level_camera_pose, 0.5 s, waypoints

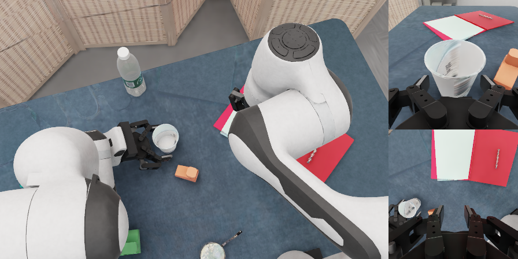R 132 749 262, -1 100 0, 85 1 -53, 35. L -87 1015 289, 82 50 27, 32 -1 -95, 85. Camera 1050, 0 95 31, 100 0 0
R533687316499600500585501447035 L478754322582550527532499405085

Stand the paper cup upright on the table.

R533687316499600500585500447035 L478752322582550528532500405066
